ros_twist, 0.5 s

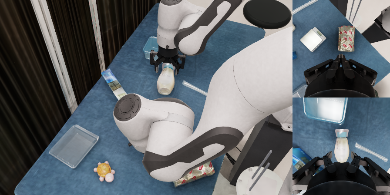R 494 -203 84, 0 0 -100, -98 -22 0, 68. L 370 180 115, -20 -21 -96, -72 69 -1, 1. Camera 244 584 942, 25 -57 -78, -92 -40 0

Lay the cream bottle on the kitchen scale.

right_twist: {linear: {x: -0.002, y: 0.001, z: -0.071}, angular: {x: 0.00, y: 0.00, z: 0.01}}
right_gripper: {position: 0.085}
left_twist: {linear: {x: 0.000, y: 0.000, z: 0.000}, angular: {x: 0.00, y: 0.00, z: 0.00}}
left_gripper: {position: 0.000}
